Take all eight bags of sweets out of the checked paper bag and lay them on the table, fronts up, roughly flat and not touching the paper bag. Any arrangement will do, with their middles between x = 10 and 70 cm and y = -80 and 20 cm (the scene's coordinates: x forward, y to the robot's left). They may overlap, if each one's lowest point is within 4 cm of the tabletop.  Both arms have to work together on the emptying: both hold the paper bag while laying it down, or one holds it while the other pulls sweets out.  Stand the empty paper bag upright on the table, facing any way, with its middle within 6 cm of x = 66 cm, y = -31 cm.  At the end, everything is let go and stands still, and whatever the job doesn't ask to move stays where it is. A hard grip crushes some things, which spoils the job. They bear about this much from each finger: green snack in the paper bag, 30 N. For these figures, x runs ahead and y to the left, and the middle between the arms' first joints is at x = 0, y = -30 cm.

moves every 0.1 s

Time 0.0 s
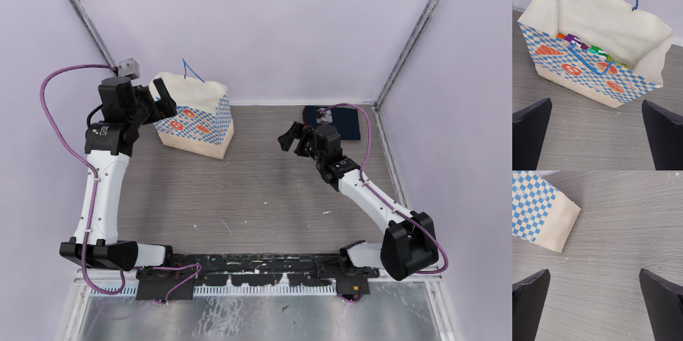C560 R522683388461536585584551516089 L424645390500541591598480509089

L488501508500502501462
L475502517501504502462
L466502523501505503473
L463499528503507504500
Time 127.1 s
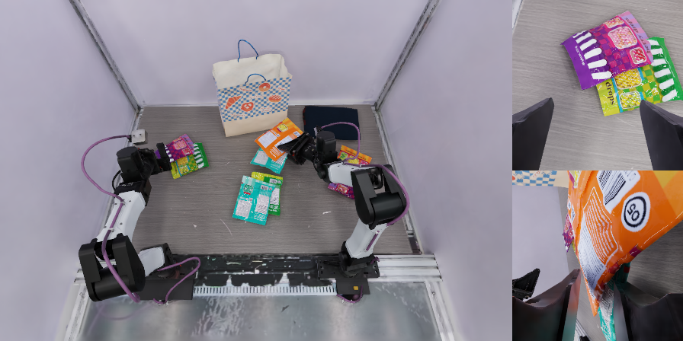C560 R517707397436536568540591489029 L403704382492546589599493513085

R504434502523509499490 L527482505500507481500
R507429504524511499490 L530486503497510481500
R507439503521510500490 L525483505499509484500
R506449502531501484490 L529483505498510483500
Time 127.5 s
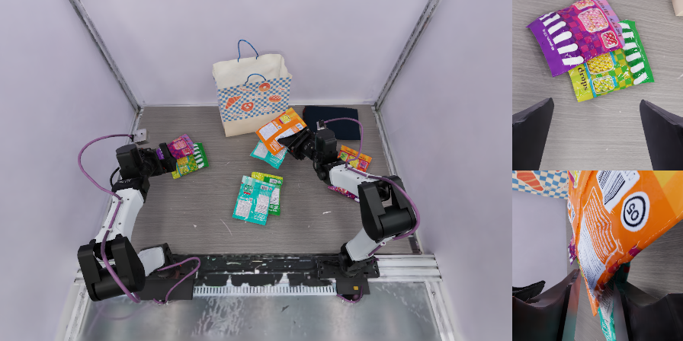C560 R517697397444530577545589498029 L410705380506552585598480506085

R506461502540493466490 L533488503496512482500
R505470502547487450490 L539491501493514480500
R504467502553484442490 L542491500492516479500
R503459504557482439490 L544491498491516478500
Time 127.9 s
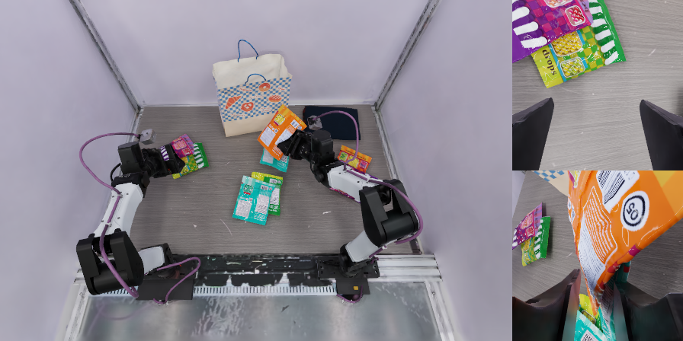C560 R516701394446534577578555530029 L420708377525559577594466497085

R504453507560481438490 L544491498491517478500
R505450509561480438490 L544491497491516478500
R506450511561480437490 L544491497490516478500
R507451511561481437490 L544490497490516477500
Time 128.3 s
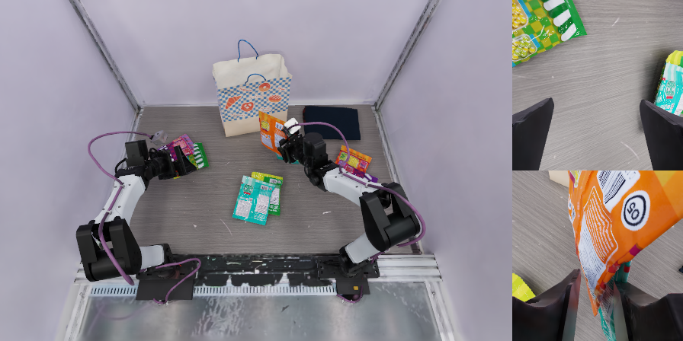C560 R515703393446534577577483561029 L432711373547563562585449488085

R506453510561481437490 L543490497490516477500
R506455508548487456490 L543490497490516477500
R506455507536492476490 L543490497490517477500
R506452508526497492490 L544489497490517477500
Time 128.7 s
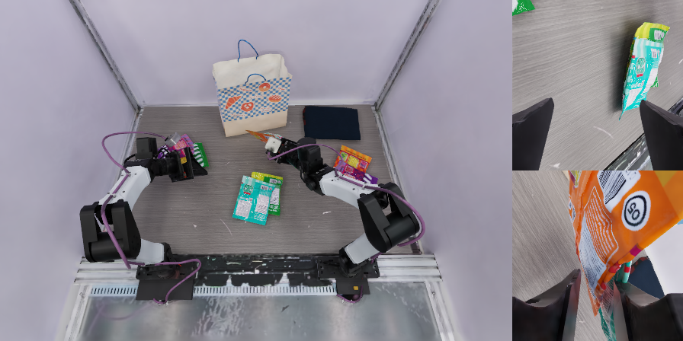C560 R516706393447535577544434560029 L444714370567561544572433484085

R504452508521499501490 L543488497490517477500
R503453507518500505490 L543489496490516477500
R502454506517501508490 L542488496489516477500
R501456505515501509490 L542492496488516477500
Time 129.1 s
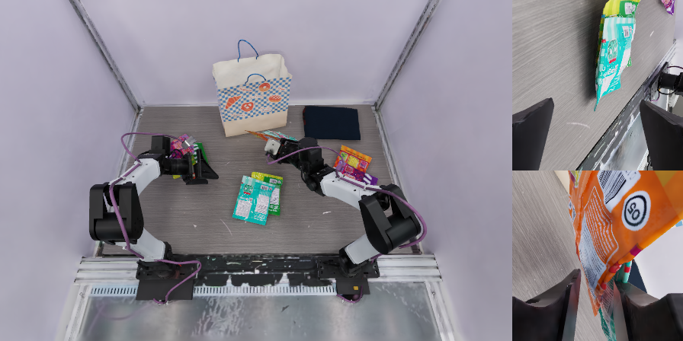C560 R517702393447531579541428556029 L456716366582552523557419483085

R499462505513501508490 L542494497488515477500
R499472506510500506490 L537505499488511480500
R499484505506500504490 L532513502489507482500
R500493504503500503490 L523512507493504486500
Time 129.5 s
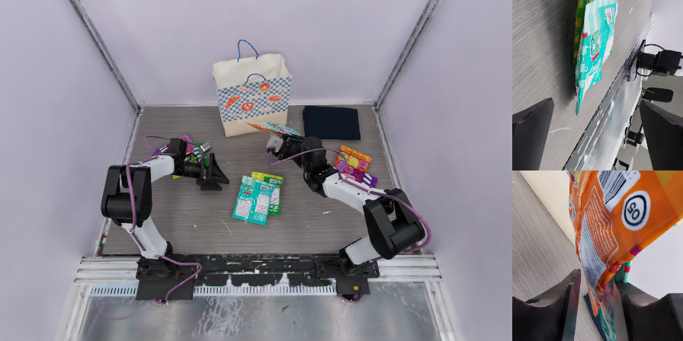C560 R517694394446521582545425549029 L467723362590543506543410490085

R500498502 L523517509495501489500
L524522508495498491500
R499503500 L525524508496498492500
R499505500 L525517508497498493500
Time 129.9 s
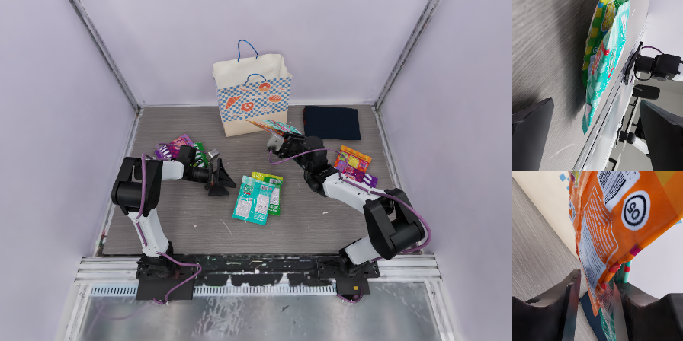C560 R517693395446518582546425547029 L473732361592540503540408497085

R500506500 L522506512500498494500
R500506500 L526497514502498494500
R500506500 L528498513502498496500
R499505500 L527500511500497497500
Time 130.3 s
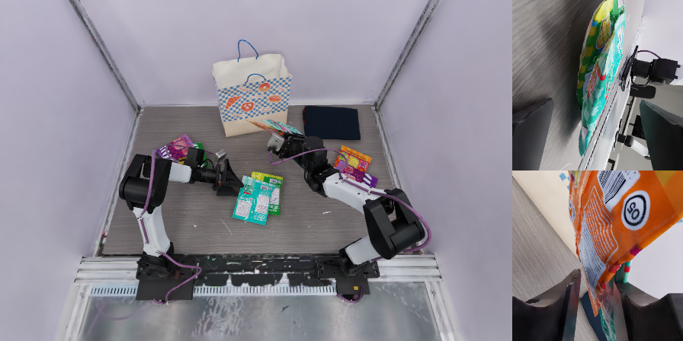C560 R517693395446518582546425547029 L481733362593536503536407496085

R499505500 L524500510500497498500
R499505500 L519499511500497498500
R499504500 L516499512500496499500
R499503500 L513499512500496499500
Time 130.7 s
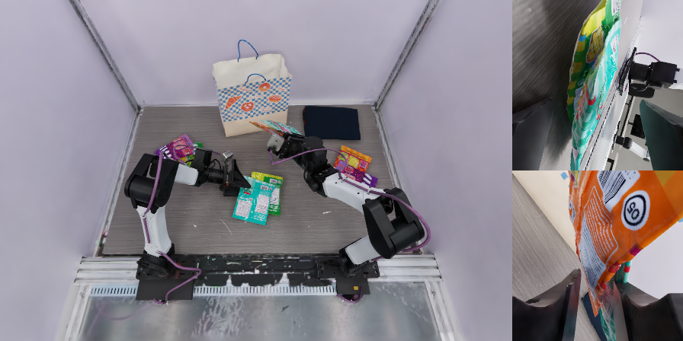C560 R517694395447519582546425548029 L486733362593536502536407496085

L512499511500497499500
L512499511500497499500
L513499510
L512499511501497498500
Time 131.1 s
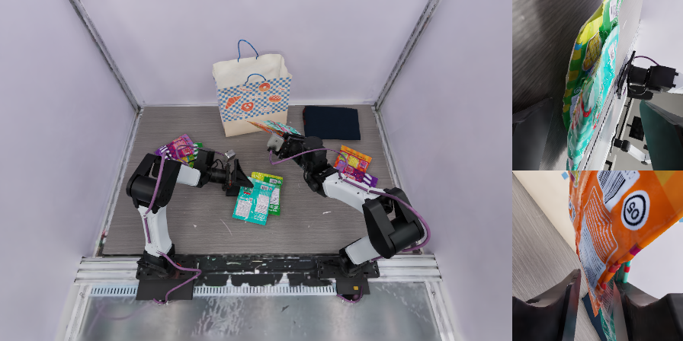C560 R517694395446519582546425548029 L489733362593536503536407497085

L510499511501498498500
L506499512502498498500
L504499511
L504499511
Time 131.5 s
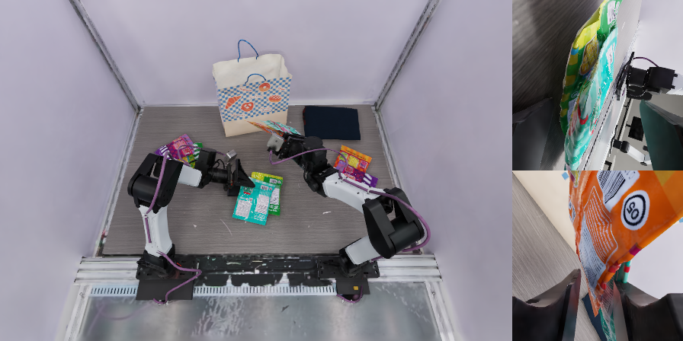C560 R517694395446519582546425548029 L490733363593535503536407497085

L504499511
L503499510
L503499509
L502499508
